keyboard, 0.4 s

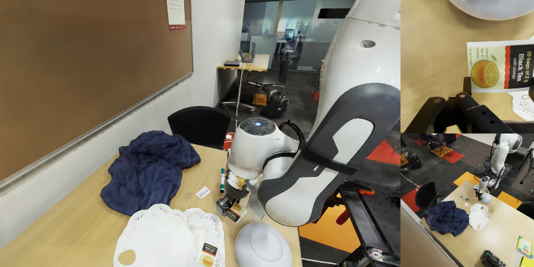R 98 515 334, -6 99 11, -75 3 -66, 64. Camera 604, 0 55 84, 100 1 0

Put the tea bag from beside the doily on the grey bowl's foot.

> d28 r1 s34 k2 q2 l1 x40
